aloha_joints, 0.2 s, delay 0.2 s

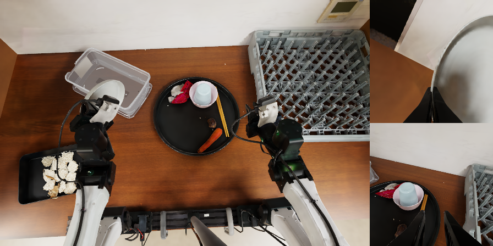R joints 4 52 26 8 -10 -7, 330 -198 230, 92 23 -30, 26 -96 7, 23. L joints 0 54 31 15 -25 53, 339 313 289, 91 40 -13, 13 -56 -82, 3. Camera 26 34 897, 36 -2 -93, -5 -100 0
[0.002, 0.939, 0.538, 0.269, -0.438, 0.919, 0.03, 0.070, 0.906, 0.454, 0.132, -0.170, -0.125, 0.24]

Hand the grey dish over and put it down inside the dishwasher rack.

[-0.340, 1.223, 0.727, 0.323, -0.450, 0.485, 0.00, 0.153, 1.347, 1.048, -0.153, -0.362, -0.275, 0.23]
